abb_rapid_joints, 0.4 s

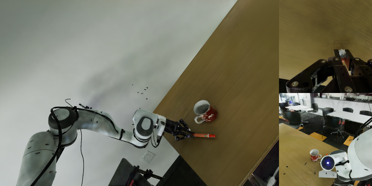R joints 54 72 -35 -118 4 171 109, 506 -2 29, 13 -55 -83, 97 24 -1, 16. Camera 355 -511 710, 28 86 -44, 46 -52 -72
MoveAbsJ [53.7,71.7,-34.5,-118.3,4.4,170.9,108.8], vmax, fine, tool0;
g_MoveTo 15.6;

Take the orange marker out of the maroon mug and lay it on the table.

MoveAbsJ [52.4,71.7,-33.3,-118.4,5.4,171.9,108.3], vmax, fine, tool0;
g_MoveTo 0.0;
